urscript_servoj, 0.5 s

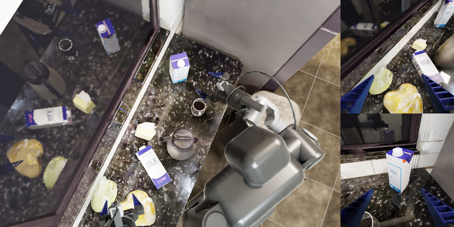R joints 6 -26 6 -136 -17 43 -81, 442 -187 181, 92 27 -28, 28 -96 0, 103. L joints 66 50 70 -131 124 52 137, 240 419 285, 75 -29 -59, -39 -92 -4, 103. Camera 159 244 1541, 18 -15 -97, -61 -79 1
servoj([0.1099, -0.4542, 0.1125, -2.3733, -0.2982, 0.7450, -1.4189]) # right
rq_move(0) # right
servoj([1.1505, 0.8705, 1.2196, -2.2785, 2.1728, 0.9102, 2.3969]) # left
rq_move(0) # left

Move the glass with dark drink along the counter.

servoj([-0.1276, -0.9195, 0.2495, -2.4081, -0.7814, 0.9735, -1.4211]) # right
